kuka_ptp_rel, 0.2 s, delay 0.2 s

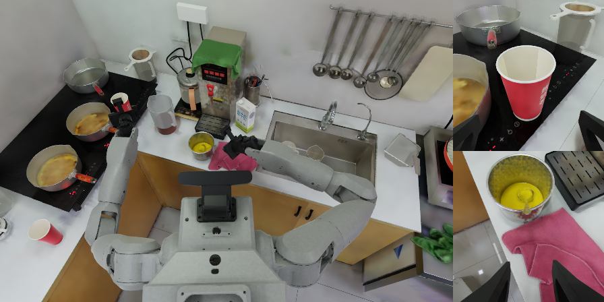R joints -55 -50 67 118 -87 -50 -27, 562 -37 427, 49 47 -74, 70 -71 1, 37. L joints 24 37 -11 -90 53 33 -37, 771 476 464, 87 36 -34, 38 -93 0, 90. Camera -164 -28 1492, 55 0 -83, -2 -100 -1

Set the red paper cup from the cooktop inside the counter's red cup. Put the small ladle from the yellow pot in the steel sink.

R: PTP_REL {A1 -1.27, A2 0.43, A3 0.84, A4 -0.66, A5 -0.22, A6 0.71, A7 0.41}
R: GRIP(37.5)
L: GRIP(90.0)
